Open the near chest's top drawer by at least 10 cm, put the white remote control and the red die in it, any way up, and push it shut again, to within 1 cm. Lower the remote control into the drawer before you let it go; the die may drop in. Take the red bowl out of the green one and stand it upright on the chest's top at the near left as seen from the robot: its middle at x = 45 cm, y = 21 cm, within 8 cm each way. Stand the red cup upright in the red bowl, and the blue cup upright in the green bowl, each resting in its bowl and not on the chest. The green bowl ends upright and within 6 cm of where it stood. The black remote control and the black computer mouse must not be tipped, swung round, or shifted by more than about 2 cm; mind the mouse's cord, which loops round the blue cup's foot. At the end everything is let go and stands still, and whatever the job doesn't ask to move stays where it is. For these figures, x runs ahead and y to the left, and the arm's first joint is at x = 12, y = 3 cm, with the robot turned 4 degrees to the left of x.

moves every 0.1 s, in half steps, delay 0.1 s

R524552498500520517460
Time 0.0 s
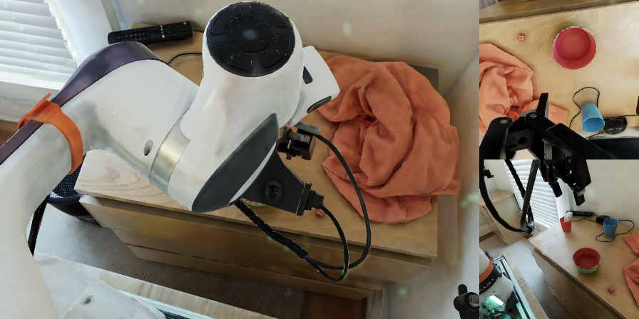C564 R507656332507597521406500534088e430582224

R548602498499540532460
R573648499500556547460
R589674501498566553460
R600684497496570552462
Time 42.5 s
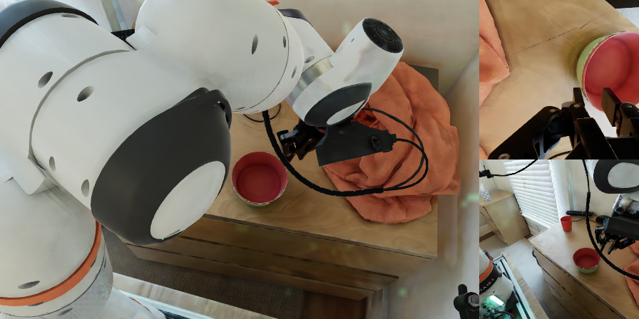C564 R527713353474596491409473470026e472575299

R497502498
R496502499
R497502500
R497502500
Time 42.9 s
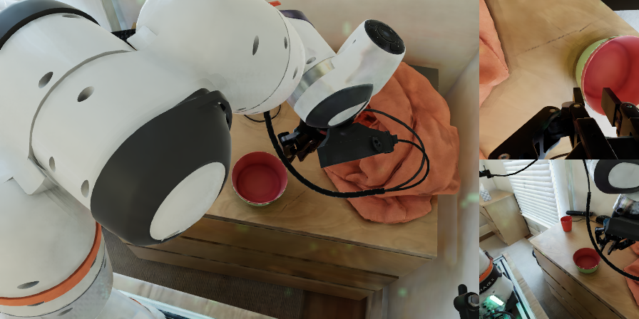C564 R527713353474596491409472468026e472575299

R497502500
hold
hold
R491526498
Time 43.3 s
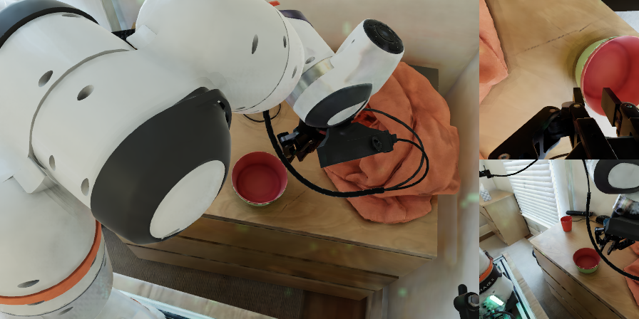C564 R527714353474596490410472467026e472576300

R485552496
R481562496
R481566499
R485552504
R490538507506504499500
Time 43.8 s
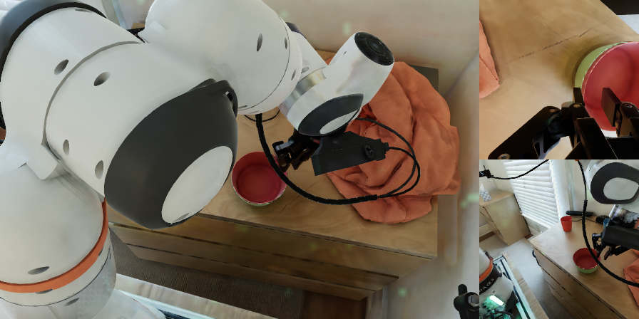C564 R525722351473596488410471467026e474577303

R493524510506504499500
R496514509507504498500
R496508509507504498500
R496506509507504498500
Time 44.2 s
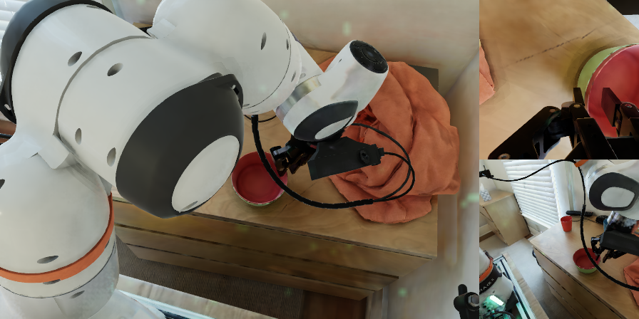C564 R524724350473596488410471468026e474579305

R496504509506502499500
R494504511506502499500
R494504511506502499500
R497504508
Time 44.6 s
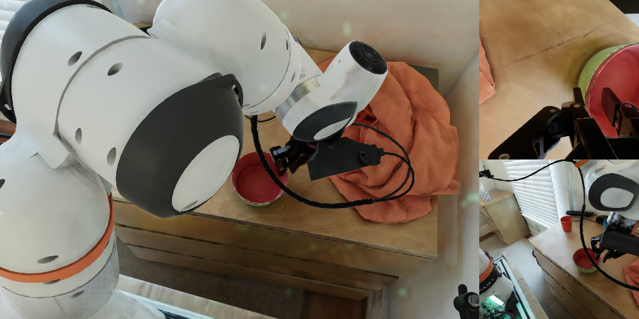C564 R524725351474596489410472468026e474579305

R498502503
hold
hold
hold
